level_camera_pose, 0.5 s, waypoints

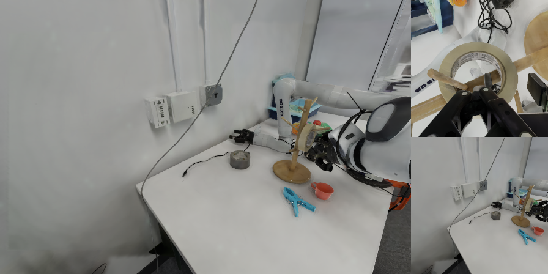R 405 351 541, 5 44 90, -25 87 -42, 47. Camera 534, -2 46 89, 100 5 0
R601588385505544590475587458047

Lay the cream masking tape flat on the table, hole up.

R599595396504539592469588464047
